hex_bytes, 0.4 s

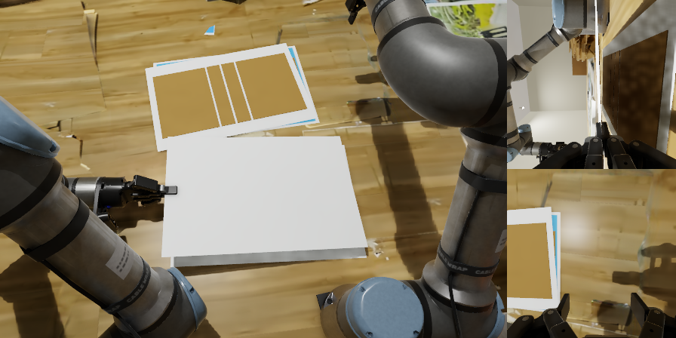R 312 650 798, -12 99 -3, 97 13 22, 80. L -192 774 336, 100 7 6, -7 100 -3, 4. Camera 852, 1 89 46, 100 -1 0

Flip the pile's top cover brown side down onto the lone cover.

80080080080080080017681C80E8297F97FF81CFFF
